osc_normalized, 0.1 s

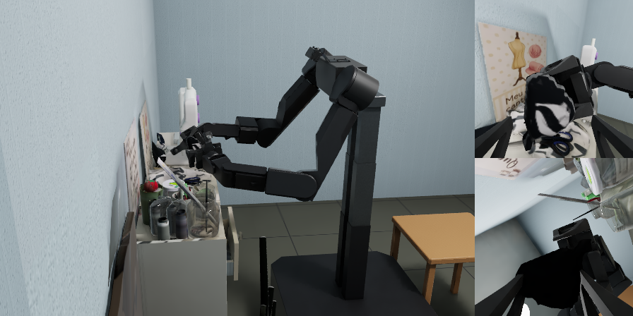R 543 -24 204, 7 99 13, -49 15 -86, 55. L 525 3 191, 43 -90 8, -90 -42 9, 86. Camera 565 1784 804, -10 -93 -34, -99 11 0

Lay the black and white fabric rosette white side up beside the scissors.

[0.001, -0.004, -0.005, 0.009, 0.026, 0.003, 0.27, 0.008, -0.016, 0.003, 0.000, 0.000, 0.000, -0.72]
